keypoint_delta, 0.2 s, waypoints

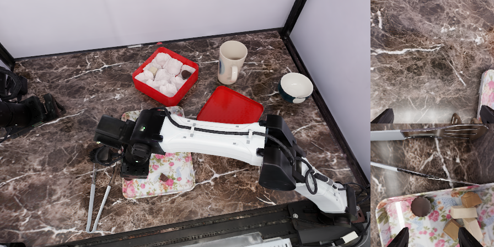R -150 644 220, -32 95 4, -2 -4 100, 55. L -387 575 336, 13 88 46, 91 -29 29, 95. Camera 716, 0 88 48, 100 0 0

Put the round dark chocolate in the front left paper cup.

R491520489506499487505505496 L500500500500500500500500500
